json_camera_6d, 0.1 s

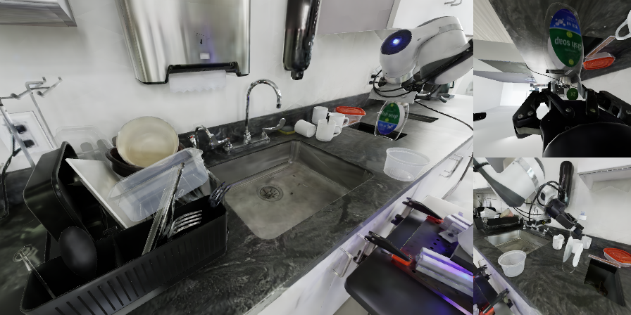R 686 -272 793, 67 17 72, -64 -35 69, 63. Camera 393, -2 -87 -49
{"arm": {"position": [0.686, -0.272, 0.793], "rotation": [-0.371, 0.920, 0.125, -0.639, -0.350, 0.685], "gripper": 0.063}}

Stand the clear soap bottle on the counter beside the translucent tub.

{"arm": {"position": [0.690, -0.245, 0.736], "rotation": [-0.381, 0.910, 0.162, -0.612, -0.380, 0.693], "gripper": 0.023}}
